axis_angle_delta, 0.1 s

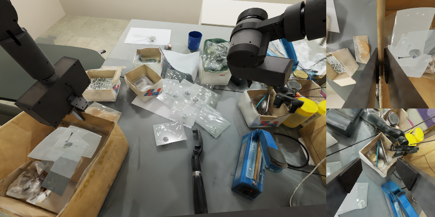R 523 -380 181, 15 -55 -82, -72 -63 29, 61. L 433 227 185, 4 -1 -100, -93 37 -4, 5. Base. Head -3 54. Camera 153 -8 585, 59 -4 -81, -7 -100 0

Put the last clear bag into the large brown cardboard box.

right position: 0.0 0.0 0.0; gripper: 6.1
left position: 1.2 -0.7 0.0; rotation: 0.21 -0.18 0.96 0.5; gripper: 0.1
head: 0.1 -0.1
